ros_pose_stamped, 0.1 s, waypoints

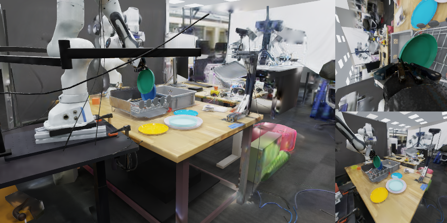R 558 315 322, 85 16 -51, -50 -9 -86, 3. Camera -220 -1120 476, 53 80 -28, 83 -56 0
pose: {position: {x: 0.5582, y: 0.3151, z: 0.3223}, orientation: {x: -0.668, y: 0.554, z: -0.317, w: 0.383}}
gripper: {position: 0.0025}

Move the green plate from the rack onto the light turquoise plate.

pose: {position: {x: 0.5646, y: 0.3149, z: 0.3276}, orientation: {x: -0.665, y: 0.554, z: -0.322, w: 0.384}}
gripper: {position: 0.0002}
